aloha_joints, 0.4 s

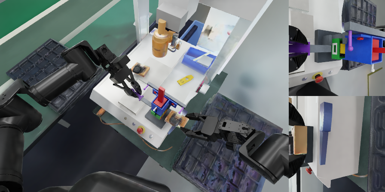R joints 80 -106 -57 -121 120 -10 -23, 383 -135 62, 18 75 -64, -97 24 1, 54. L joints 122 136 122 -83 23 6 -85, 450 105 95, -29 -70 -65, -92 39 0, 16. Camera 160 -9 711, 42 12 -90, 26 -96 0
[2.128, 2.369, 2.134, -1.446, 0.403, 0.107, -1.477, 0.17, 1.402, -1.855, -0.998, -2.115, 2.096, -0.179, -0.407, 0.57]

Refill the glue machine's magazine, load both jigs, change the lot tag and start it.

[2.131, 2.368, 2.132, -1.467, 0.404, 0.122, -1.466, 0.00, 1.404, -1.904, -1.009, -2.119, 2.061, -0.207, -0.345, 0.42]
